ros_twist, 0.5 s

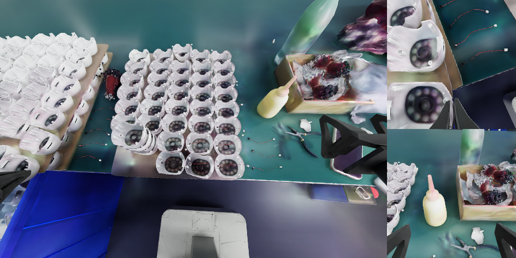R 438 -247 190, 94 0 -35, 1 -100 2, 89. L 325 453 93, 61 -6 -79, -34 -92 -19, 5. Camera 312 39 424, 40 4 -92, 4 -100 -2

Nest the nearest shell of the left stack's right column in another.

right_twist: {linear: {x: 0.000, y: 0.000, z: 0.000}, angular: {x: 0.00, y: 0.00, z: 0.00}}
right_gripper: {position: 0.089}
left_twist: {linear: {x: 0.027, y: 0.003, z: 0.106}, angular: {x: 0.00, y: 0.01, z: 0.07}}
left_gripper: {position: 0.000}
